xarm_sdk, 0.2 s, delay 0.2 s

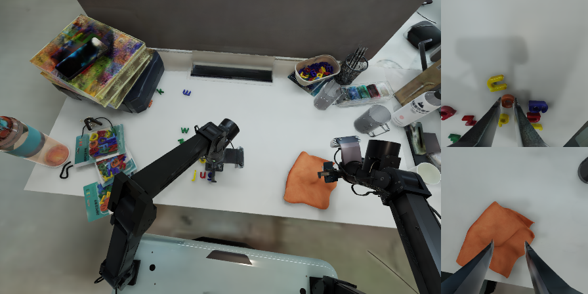R 360 -326 99, 40 7 -91, 19 -98 1, 50. L 369 58 12, 0 1 -100, -100 -2 0, 21. Camera 157 11 739, 36 4 -93, 8 -100 -1
right.set_servo_cartesian([360.0, -326.1, 99.4, 179.5, -24.0, 11.2])
right.set_gripper_position(483)
left.set_servo_cartesian([368.8, 57.7, 12.3, -179.9, 0.4, -88.7])
left.set_gripper_position(199)

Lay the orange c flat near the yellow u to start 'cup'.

right.set_servo_cartesian([359.9, -326.2, 99.1, 179.5, -24.0, 11.2])
right.set_gripper_position(480)
left.set_servo_cartesian([368.8, 57.6, 33.5, -180.2, 0.2, -88.8])
left.set_gripper_position(0)
